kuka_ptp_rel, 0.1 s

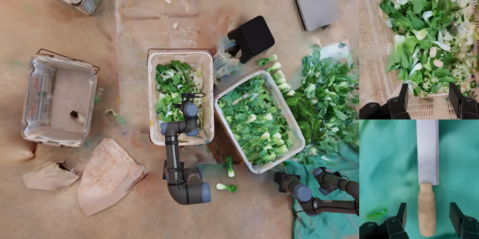R joints -139 -124 -151 5 90 30, 97 -806 60, 0 0 -100, -98 -17 0, 55. L joints -77 -93 -96 -77 97 12, 535 503 462, 3 12 -99, 0 -99 -12, 53. Camera 565 617 2193, -7 -6 -100, 13 -99 5

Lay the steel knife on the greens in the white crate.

R: PTP_REL {A1 -0.06, A2 -0.79, A3 0.15, A4 0.66, A5 0.00, A6 -0.06}
L: GRIP(51.7)
